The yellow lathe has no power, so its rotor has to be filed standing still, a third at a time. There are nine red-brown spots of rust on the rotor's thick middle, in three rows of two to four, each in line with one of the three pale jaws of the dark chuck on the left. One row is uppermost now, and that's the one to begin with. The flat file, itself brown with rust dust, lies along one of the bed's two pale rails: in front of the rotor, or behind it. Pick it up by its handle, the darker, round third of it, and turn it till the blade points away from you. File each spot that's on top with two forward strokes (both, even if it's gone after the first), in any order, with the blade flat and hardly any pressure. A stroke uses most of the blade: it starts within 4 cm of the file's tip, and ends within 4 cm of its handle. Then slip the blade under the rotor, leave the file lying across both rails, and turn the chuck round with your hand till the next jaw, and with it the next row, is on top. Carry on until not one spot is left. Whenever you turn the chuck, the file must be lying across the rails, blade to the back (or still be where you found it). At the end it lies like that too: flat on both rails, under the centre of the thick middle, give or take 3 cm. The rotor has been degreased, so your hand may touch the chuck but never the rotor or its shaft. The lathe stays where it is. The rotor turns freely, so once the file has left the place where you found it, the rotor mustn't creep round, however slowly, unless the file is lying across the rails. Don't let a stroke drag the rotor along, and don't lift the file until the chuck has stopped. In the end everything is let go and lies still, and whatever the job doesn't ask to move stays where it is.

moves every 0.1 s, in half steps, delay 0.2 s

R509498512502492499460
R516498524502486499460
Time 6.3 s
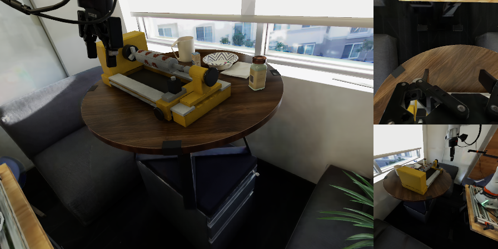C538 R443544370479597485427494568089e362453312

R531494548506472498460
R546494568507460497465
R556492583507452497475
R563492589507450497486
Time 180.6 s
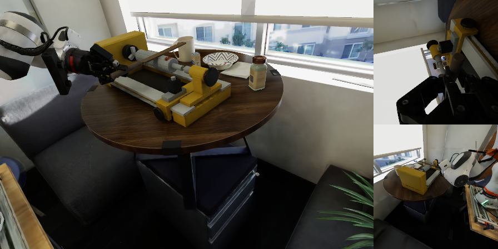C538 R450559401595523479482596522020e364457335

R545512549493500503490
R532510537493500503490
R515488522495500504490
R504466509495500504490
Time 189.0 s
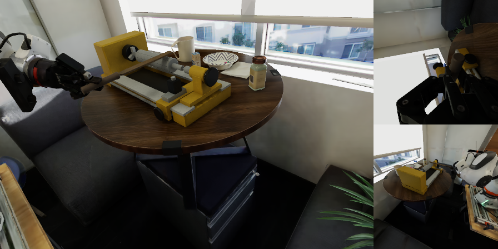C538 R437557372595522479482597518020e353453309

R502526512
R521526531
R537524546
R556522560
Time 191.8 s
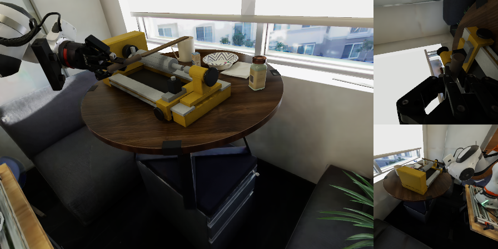C538 R447551388595521478483597518020e358454320

R395492434
R396494435
R396496435
R400496436
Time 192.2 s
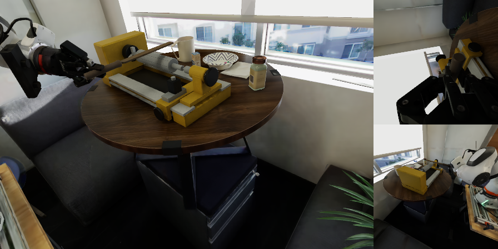C538 R434551381595521478482597517020e353453311

R401510440
R405522443
R411530449
R430552463
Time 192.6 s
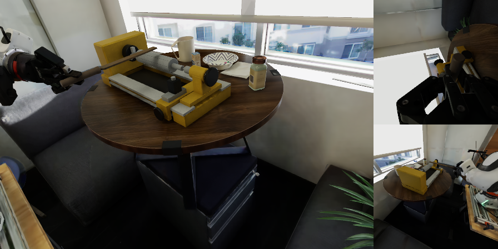C538 R421553374595522478482597518020e350453305

R446568476504500500490
R460582486
R472596500503504503490
R482604514
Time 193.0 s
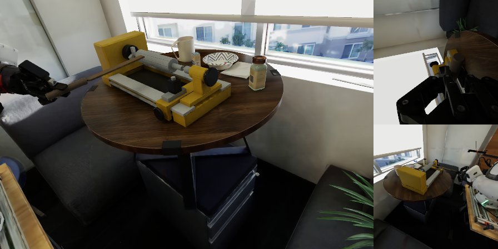C538 R413560371596522480482596520020e349453308

R489598526
R514578548
R538558560
R555542564
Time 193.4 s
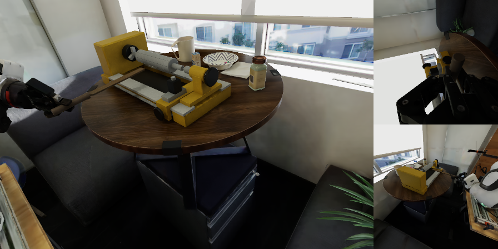C538 R411571373596522480482596521020e352454323

R564528565500504504490
R567522566500504506490
R564518565500502506490
R565516567498502505490
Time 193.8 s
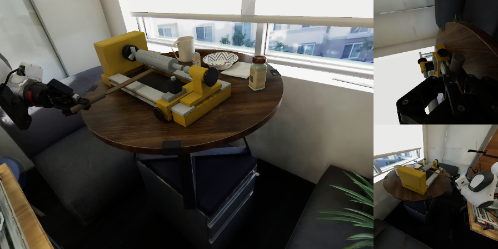C538 R421575383596522480483596522020e357457335

R565514567496500506490
R563514568494500507490
R559516563494500507490
R551516555492500507490
